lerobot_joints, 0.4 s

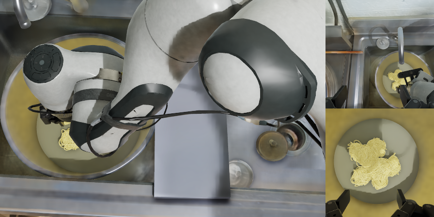R joints 29 46 26 -112 -48 150 80, 345 189 -58, 11 0 -99, 17 -99 2, 82. L joints 3 -63 6 -161 3 124 8, 350 355 385, 46 0 -89, -3 -100 -2, 90. Camera -39 -14 950, 38 1 -92, 3 -100 0
{"right_j1.pos": 28.7, "right_j2.pos": 45.8, "right_j3.pos": 25.8, "right_j4.pos": -111.9, "right_j5.pos": -48.3, "right_j6.pos": 149.5, "right_j7.pos": 80.0, "right_grip.pos": 92, "left_j1.pos": 2.8, "left_j2.pos": -63.1, "left_j3.pos": 6.3, "left_j4.pos": -160.5, "left_j5.pos": 3.5, "left_j6.pos": 124.5, "left_j7.pos": 7.7, "left_grip.pos": 100}

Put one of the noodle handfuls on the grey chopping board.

{"right_j1.pos": 29.8, "right_j2.pos": 48.1, "right_j3.pos": 25.1, "right_j4.pos": -109.4, "right_j5.pos": -48.5, "right_j6.pos": 149.5, "right_j7.pos": 80.1, "right_grip.pos": 92, "left_j1.pos": 2.8, "left_j2.pos": -63.1, "left_j3.pos": 6.3, "left_j4.pos": -160.5, "left_j5.pos": 3.5, "left_j6.pos": 124.5, "left_j7.pos": 7.7, "left_grip.pos": 100}
